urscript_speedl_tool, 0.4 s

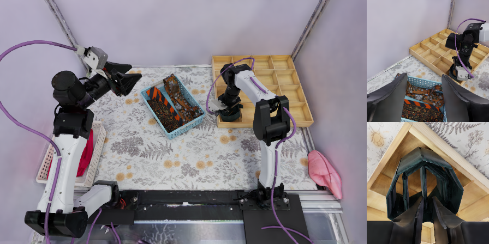R 200 877 583, -12 99 -6, -65 -3 76, 13. L -168 509 477, 71 -8 70, 70 -2 -71, 47. Camera 960, -2 87 50, 100 2 0

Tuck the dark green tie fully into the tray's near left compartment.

speedl(in_tool([-0.013, -0.007, -0.069, -0.01, 0.06, 0.36]), a=5) # right
rq_move(218) # right
speedl(in_tool([0.000, 0.000, 0.000, 0.00, 0.00, 0.00]), a=5) # left
rq_move(111) # left
